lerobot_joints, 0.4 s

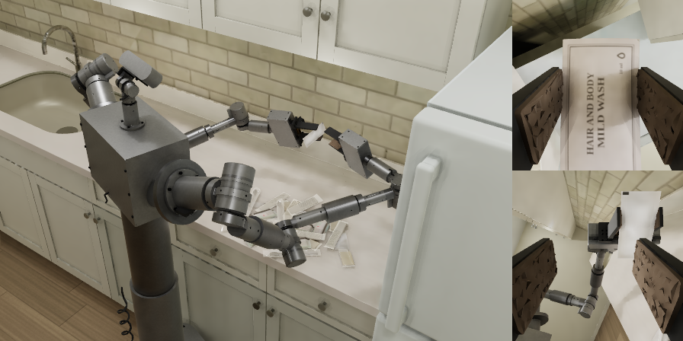R joints 144 -108 -33 -64 66 109 -14, 566 -141 330, 2 100 1, 42 0 -91, 51. L joints 47 124 -104 -75 -76 47 10, 601 -28 283, 41 -90 18, -42 -1 91, 46. Camera -553 -1268 1275, 48 67 -56, 81 -59 0
{"right_j1.pos": 143.9, "right_j2.pos": -108.0, "right_j3.pos": -33.2, "right_j4.pos": -63.8, "right_j5.pos": 65.8, "right_j6.pos": 109.5, "right_j7.pos": -14.0, "right_grip.pos": 66, "left_j1.pos": 47.1, "left_j2.pos": 124.5, "left_j3.pos": -104.5, "left_j4.pos": -75.2, "left_j5.pos": -75.9, "left_j6.pos": 47.2, "left_j7.pos": 9.5, "left_grip.pos": 59}

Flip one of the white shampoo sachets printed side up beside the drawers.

{"right_j1.pos": 144.0, "right_j2.pos": -108.1, "right_j3.pos": -33.5, "right_j4.pos": -63.6, "right_j5.pos": 65.6, "right_j6.pos": 109.5, "right_j7.pos": -14.2, "right_grip.pos": 65, "left_j1.pos": 37.2, "left_j2.pos": 118.4, "left_j3.pos": -92.5, "left_j4.pos": -62.7, "left_j5.pos": -60.2, "left_j6.pos": 52.9, "left_j7.pos": 0.5, "left_grip.pos": 54}
